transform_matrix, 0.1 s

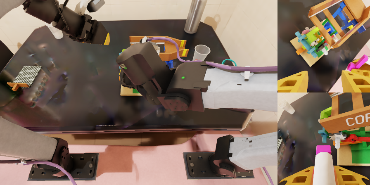R 241 32 202, 80 35 -50, 9 -88 -47, 19. L 310 118 264, 27 -63 -73, -60 -70 39, 36. Camera -81 11 547, 57 -1 -82, -1 -100 0
right matrix: 0.600 0.089 0.795 0.241 -0.327 -0.880 0.345 0.032 0.730 -0.467 -0.499 0.202; gripper: 0.019
left matrix: 0.751 -0.605 0.266 0.310 -0.337 -0.697 -0.633 0.118 0.568 0.386 -0.727 0.264; gripper: 0.036

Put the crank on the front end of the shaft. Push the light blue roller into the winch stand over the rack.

right matrix: 0.363 0.056 0.930 0.259 -0.572 -0.775 0.270 0.053 0.736 -0.630 -0.249 0.214; gripper: 0.000
left matrix: 0.731 -0.618 0.291 0.300 -0.351 -0.706 -0.615 0.124 0.586 0.347 -0.732 0.276; gripper: 0.037
